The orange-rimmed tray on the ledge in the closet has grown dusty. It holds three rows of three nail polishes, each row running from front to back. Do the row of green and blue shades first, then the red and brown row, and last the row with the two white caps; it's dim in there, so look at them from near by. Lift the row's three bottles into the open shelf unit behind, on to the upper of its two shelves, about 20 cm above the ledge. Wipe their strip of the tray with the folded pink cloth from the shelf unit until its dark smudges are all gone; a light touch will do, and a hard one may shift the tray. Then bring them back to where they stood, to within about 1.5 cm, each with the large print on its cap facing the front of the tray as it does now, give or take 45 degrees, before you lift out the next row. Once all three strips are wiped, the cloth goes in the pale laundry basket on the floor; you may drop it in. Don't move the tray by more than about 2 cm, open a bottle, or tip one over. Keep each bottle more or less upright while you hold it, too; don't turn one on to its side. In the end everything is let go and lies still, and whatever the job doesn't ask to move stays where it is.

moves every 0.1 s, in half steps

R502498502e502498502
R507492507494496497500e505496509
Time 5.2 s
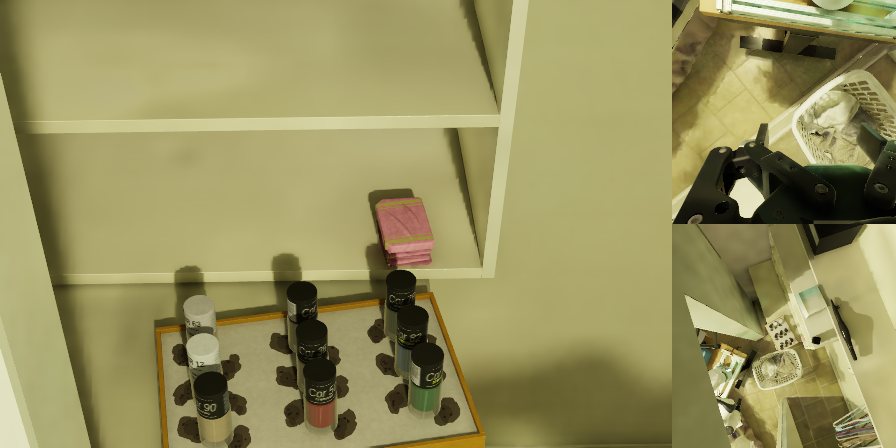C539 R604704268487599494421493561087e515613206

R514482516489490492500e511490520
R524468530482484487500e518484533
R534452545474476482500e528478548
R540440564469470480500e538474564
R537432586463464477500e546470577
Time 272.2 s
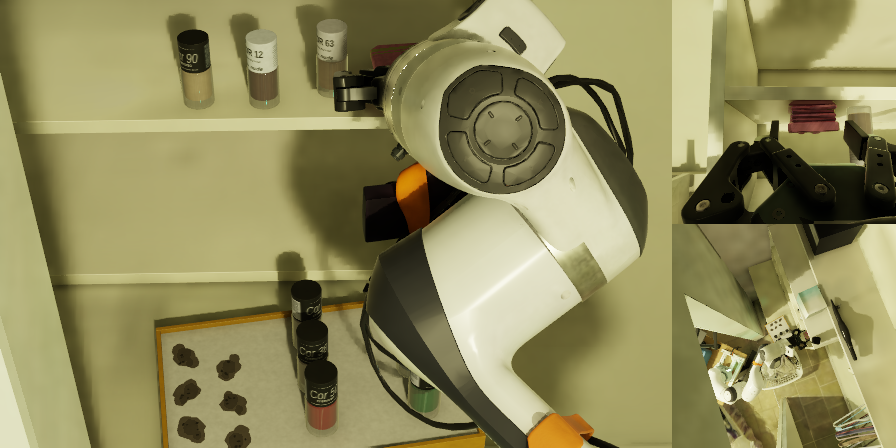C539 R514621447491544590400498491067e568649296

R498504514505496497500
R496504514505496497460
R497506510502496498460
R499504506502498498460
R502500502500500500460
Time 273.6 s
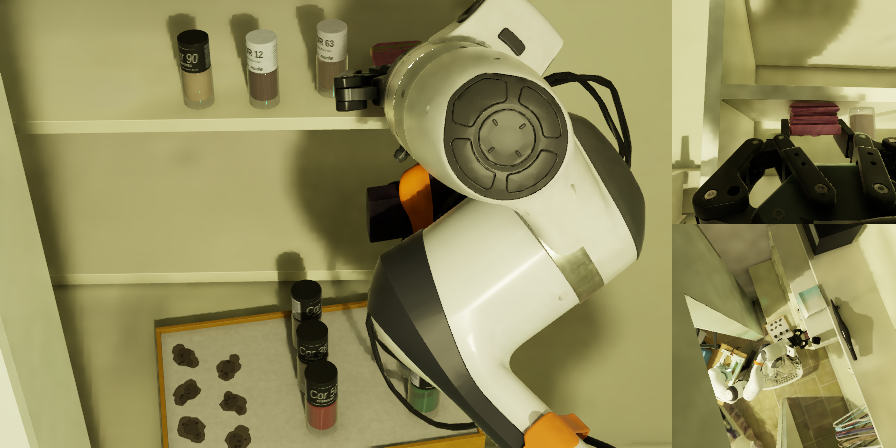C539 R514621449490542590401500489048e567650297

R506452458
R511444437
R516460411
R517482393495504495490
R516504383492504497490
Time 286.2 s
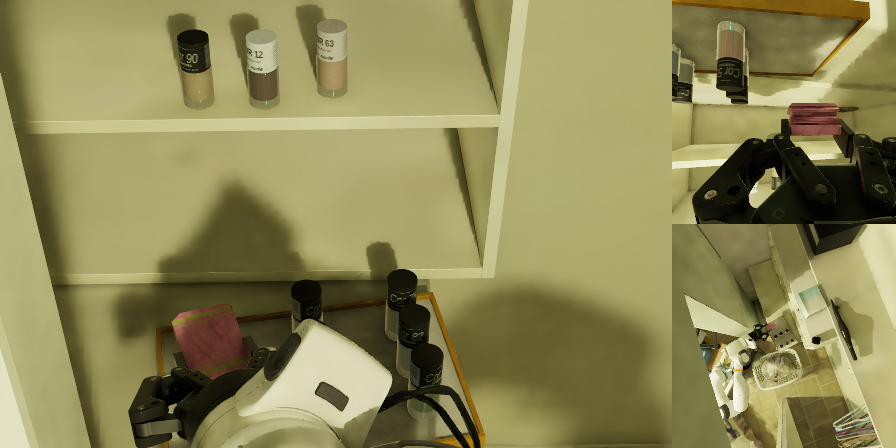C539 R475646389473542587404500470048e593649277

R548444488496504497490
R576460488494508497490
R594480489492510499490
R601498488492510499490
R601510486492508499490
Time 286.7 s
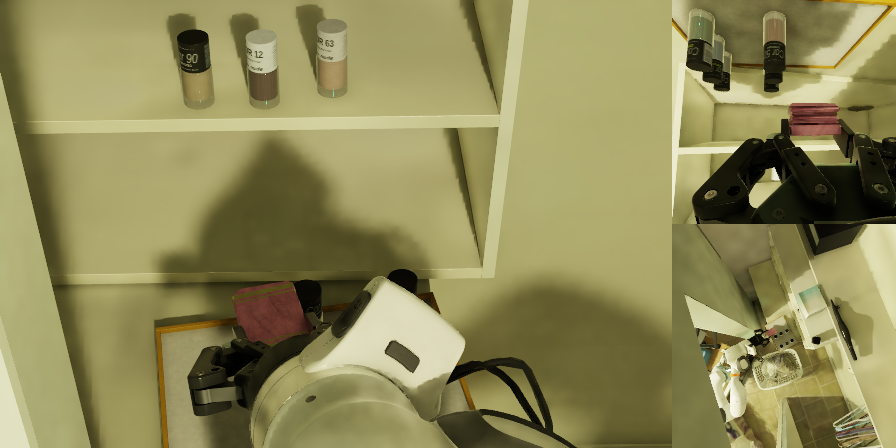C539 R489639387478546586403500476048e598648271

R600514479492508499490
R600516477492508499490
R571512480494504499490
R571512480494504499490
R575512480494506499490
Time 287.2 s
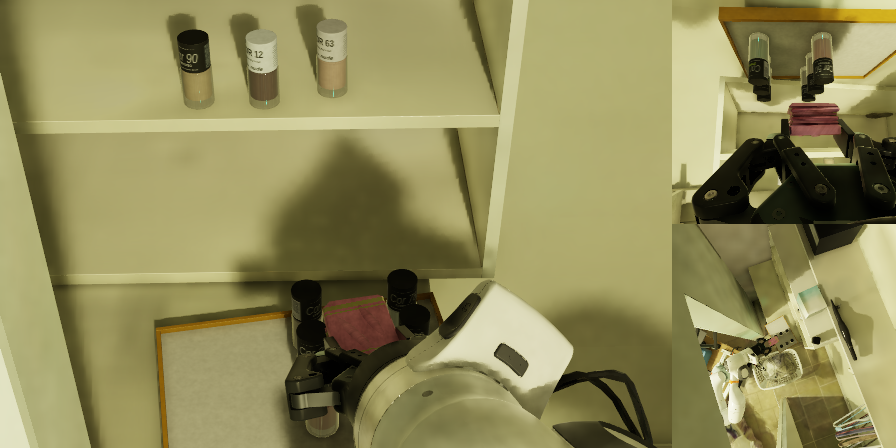C539 R505640385483550585402499481048e605652263

R588512480492508499490
R569508483494506499490
R571510480494506499490
R575512480494506499490
R588516478494508497490
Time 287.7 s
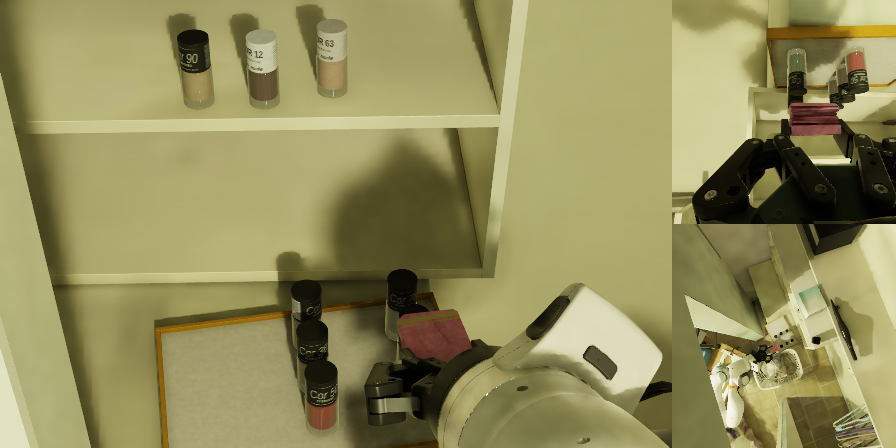C539 R519642383487554583401499485048e609655256

R569512481496506499490
R572518478494506499490
R574524476494506499490
R584528473492508499490
R564522477494506499490
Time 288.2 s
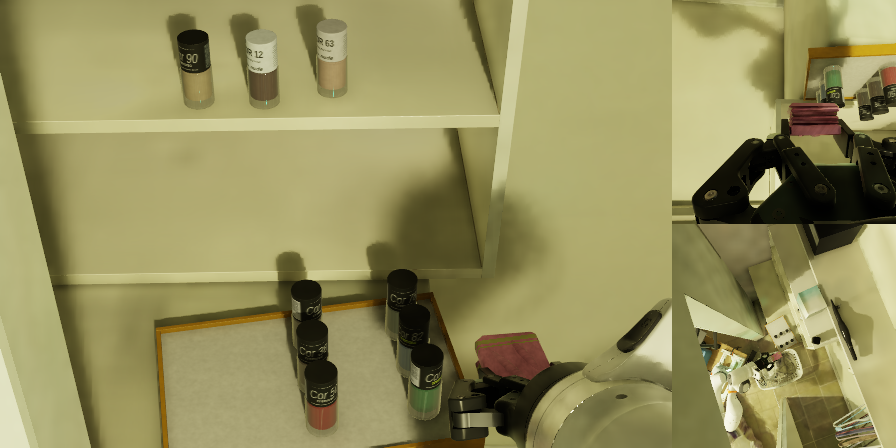C539 R533645381492558581400499490048e613658249

R564530475494506499490
R564538473494506499490
R573546470492506499490
R556538475494504499490
R556546473494504501490
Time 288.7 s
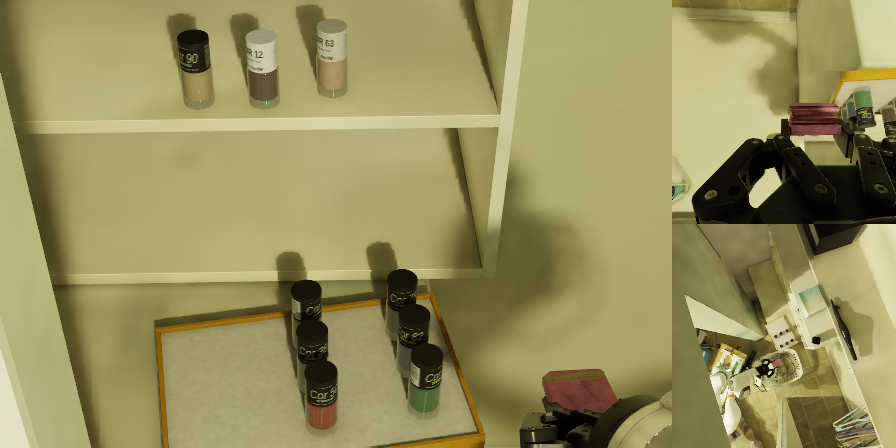C539 R545651377495562579400500494048e616663242

R554558471494506501490e511512437
R559570470492506501490e510510427
R544554474494504499490
R538556475496504499490
R534562474498504502490
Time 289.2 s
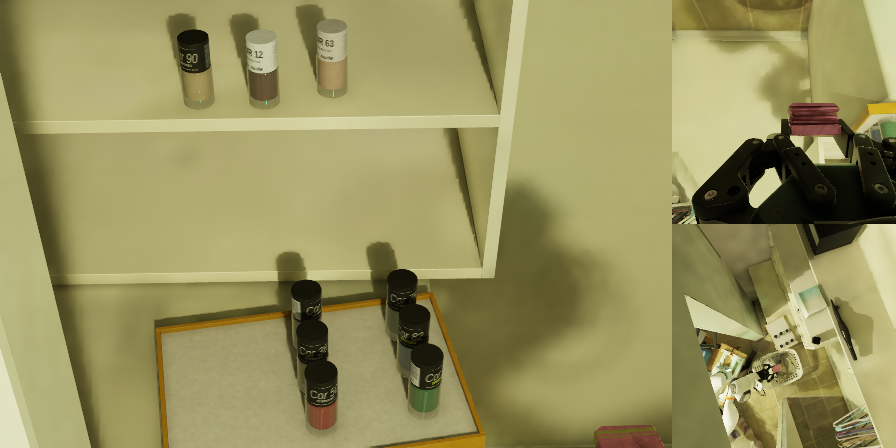C539 R555662372500567574400501499048e618665233

R534574472496504501490
R525556479e499496437
R523558479501502504490e495494433
R523564477500502502490
R526580471498502502490
